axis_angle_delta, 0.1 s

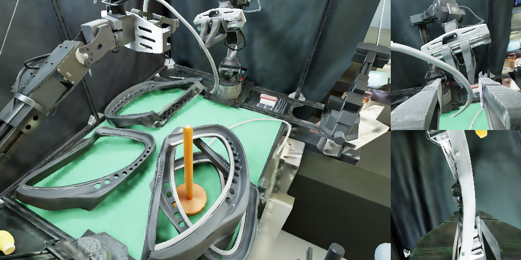R -63 -53 449, -2 88 -47, -95 14 29, 11. L -32 71 538, -13 -99 -3, -99 13 -2, 33. Camera -335 523 723, 34 -65 -68, -89 -47 1

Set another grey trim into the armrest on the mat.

right position: 1.0 2.0 3.0; rotation: 0.93 -0.34 0.15 7.3; gripper: 0.0
left position: -0.1 0.0 0.3; rotation: -0.64 0.48 -0.60 0.6; gripper: 3.2
